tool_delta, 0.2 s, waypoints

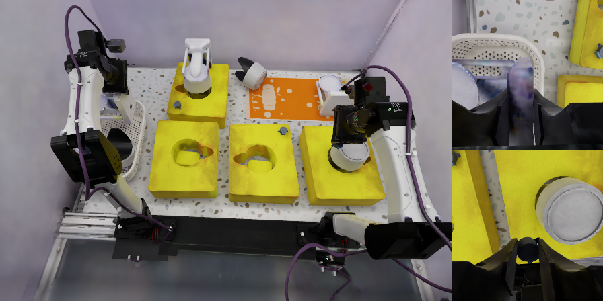R 333 666 395, 6 88 47, 99 -1 -10, 27. L -358 666 592, -5 81 58, 100 5 1, 24. Camera 893, -1 88 47, 100 1 0

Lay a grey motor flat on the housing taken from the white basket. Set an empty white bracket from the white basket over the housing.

R503532489501505502473 L500500500500500500477
